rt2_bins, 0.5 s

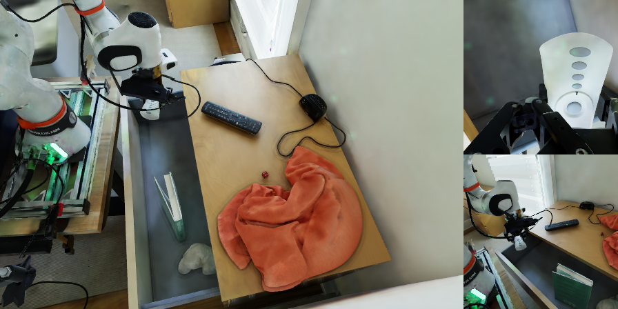R 255 131 0, -13 -2 -99, -97 21 12, 51. Camera 479 -539 843, 4 47 -88, 100 -6 1

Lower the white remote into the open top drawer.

0 122 127 82 128 129 128 224
